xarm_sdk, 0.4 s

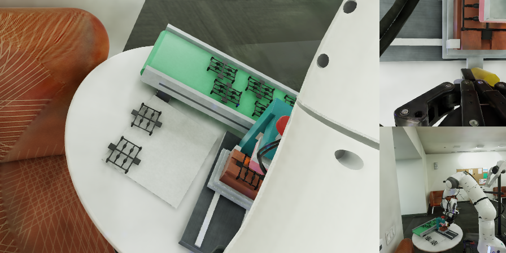R 313 -410 59, 23 10 -97, 77 -62 12, 0. Camera 0 197 702, 52 -50 -69, -30 -86 40
arm.set_servo_cartesian([312.6, -409.5, 59.5, 173.0, -12.5, 52.6])
arm.set_gripper_position(4)

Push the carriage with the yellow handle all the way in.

arm.set_servo_cartesian([315.8, -410.3, 63.2, 174.0, -13.1, 51.9])
arm.set_gripper_position(0)
